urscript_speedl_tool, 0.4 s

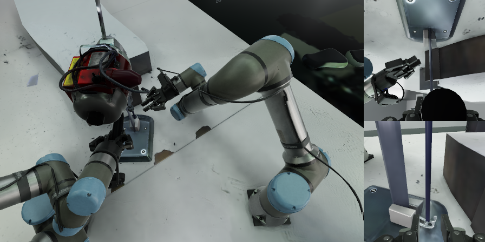R -182 834 627, -85 39 -35, -38 0 92, 30. L -230 667 383, -5 54 84, -100 0 -6, 38. Camera 925, -1 84 55, 100 1 0

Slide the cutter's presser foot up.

speedl(in_tool([0.007, -0.003, 0.041, 0.00, 0.00, 0.00]), a=5) # right
rq_move(170) # right
speedl(in_tool([0.000, 0.000, 0.000, 0.00, 0.00, 0.00]), a=5) # left
rq_move(173) # left
